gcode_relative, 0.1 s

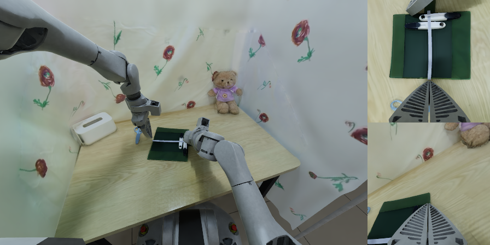R 474 -8 19, 78 18 -60, -8 -93 -37, 0. L 440 195 44, 4 -10 -99, -100 8 -5, 0. Base. Camera -112 24 578, 78 -1 -63, -1 -100 -1

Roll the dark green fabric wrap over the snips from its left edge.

T1 G91 G1 X0.4 Y-0.9 Z-1.6 A-0.2 B-0.1 C0.0 S0.0
T2 G91 G1 X0.3 Y0.5 Z-2.0 A0.9 B0.0 C0.0 S0.0
